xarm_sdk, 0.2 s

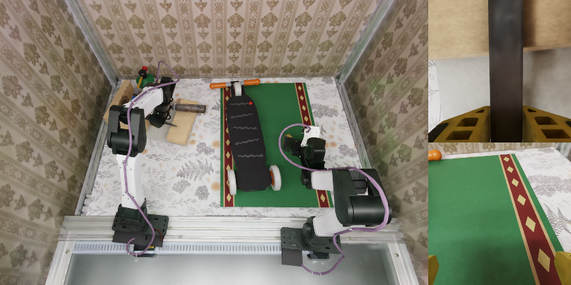R 377 -287 82, 90 -2 -43, -2 -100 -1, 93. L 434 328 48, 10 35 -93, 98 -21 2, 21. Camera -149 -9 938, 48 7 -87, 10 -99 -3
right.set_servo_cartesian([376.8, -286.9, 81.7, -178.8, -64.4, -2.3])
right.set_gripper_position(850)
left.set_servo_cartesian([433.6, 328.1, 48.2, 178.6, -21.4, 78.2])
left.set_gripper_position(191)

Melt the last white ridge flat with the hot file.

right.set_servo_cartesian([376.8, -287.1, 81.7, -178.8, -64.4, -2.3])
left.set_servo_cartesian([434.3, 328.2, 53.1, 178.0, -21.5, 78.3])
left.set_gripper_position(0)
